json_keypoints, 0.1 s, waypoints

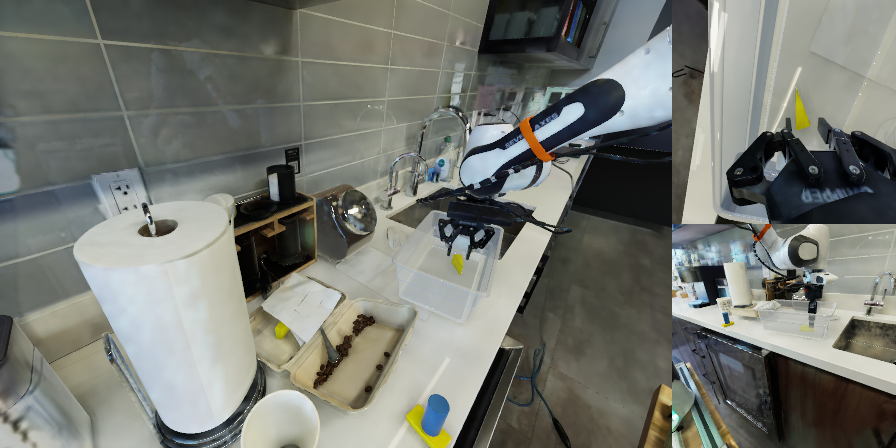R 550 -131 209, -1 0 -100, 84 54 -1, 45. Camera 252 525 635, 70 -53 -47, -59 -80 2
{"arm": {"points": [550.9, -131.4, 329.2, 522.3, -148.2, 209.4, 577.0, -113.6, 209.0]}}

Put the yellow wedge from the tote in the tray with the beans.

{"arm": {"points": [549.8, -131.9, 310.2, 521.8, -149.1, 190.4, 575.8, -114.3, 190.0]}}
